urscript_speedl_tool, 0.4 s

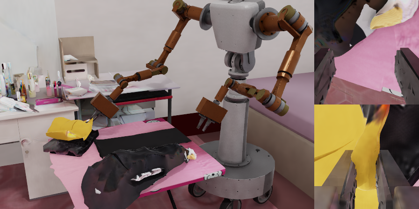R -390 789 1917, -68 71 -18, 68 71 19, 9. L 239 747 1682, -49 85 -19, 79 53 31, 31. Base. Camera 929, 0 34 94, 100 0 0

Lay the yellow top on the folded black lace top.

speedl(in_tool([-0.007, 0.132, 0.061, -0.11, -0.01, 0.00]), a=5) # right
rq_move(255) # right
speedl(in_tool([0.000, 0.000, 0.000, 0.00, 0.00, 0.00]), a=5) # left
rq_move(158) # left
set_base([0.000, 0.000, 0.000])
